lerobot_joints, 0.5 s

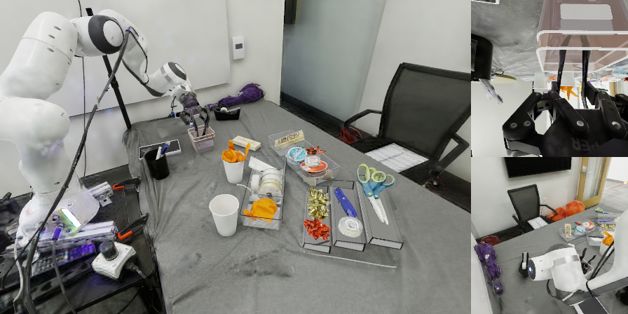R joints 48 51 -8 -84 -37 87 144, 519 220 131, 0 -88 -48, 100 -1 1, 51. Camera 250 -729 623, 34 75 -57, 89 -44 -6
{"j1.pos": 47.5, "j2.pos": 50.6, "j3.pos": -7.7, "j4.pos": -83.9, "j5.pos": -36.6, "j6.pos": 87.0, "j7.pos": 144.1, "grip.pos": 58}

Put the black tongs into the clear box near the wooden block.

{"j1.pos": 46.6, "j2.pos": 51.1, "j3.pos": -6.9, "j4.pos": -83.4, "j5.pos": -36.2, "j6.pos": 88.0, "j7.pos": 144.3, "grip.pos": 82}
